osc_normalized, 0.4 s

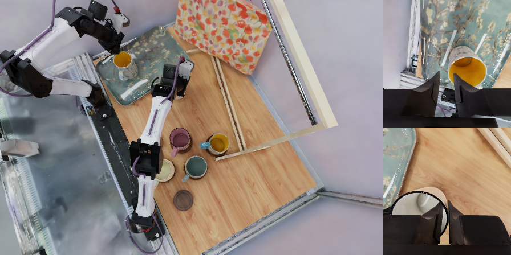R 408 146 80, 61 30 -73, 51 -86 6, 10. L 206 434 156, 40 17 -90, 26 -96 -7, 30. Camera 253 -221 931, 11 20 -97, 89 -46 0

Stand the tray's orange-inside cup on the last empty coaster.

[-0.093, -0.220, 0.614, 0.077, -0.063, -0.033, 1.00, 0.000, 0.000, 0.000, 0.000, 0.000, 0.000, 0.32]
